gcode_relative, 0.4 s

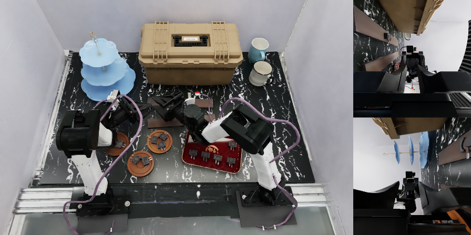R 374 101 124, 77 64 -5, -4 -2 -100, 58. L 354 139 123, 59 -80 -2, 4 1 100, 30. Camera -164 50 946, 49 -3 -87, -5 -100 0

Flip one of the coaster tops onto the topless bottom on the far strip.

T1 G91 G1 X-0.2 Y0.4 Z-0.3 A0.1 B-0.2 C-0.2 S58.6
T2 G91 G1 X0.0 Y0.0 Z0.0 A0.0 B0.0 C0.0 S18.8
